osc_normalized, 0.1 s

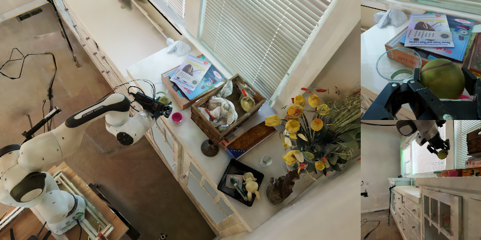R 682 -108 157, 86 21 -46, 23 -97 0, 62. Camera 239 -595 1245, 34 29 -89, 66 -75 0

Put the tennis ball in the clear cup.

[0.032, 0.047, 0.002, -0.001, 0.005, 0.015, 0.49]
